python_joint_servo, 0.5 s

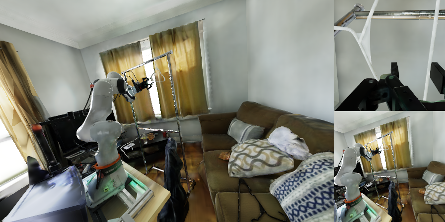R joints 27 26 20 -81 -109 64 10, 638 197 1135, 40 -88 25, 10 -23 -97, 42. Camera -145 -663 1023, 72 67 -20, 64 -74 -18
arm.servo_j([0.469, 0.449, 0.355, -1.412, -1.899, 1.124, 0.167])
arm.gripper.move(0.042)

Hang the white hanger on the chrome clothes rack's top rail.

arm.servo_j([0.474, 0.458, 0.352, -1.403, -1.902, 1.123, 0.162])
arm.gripper.move(0.043)
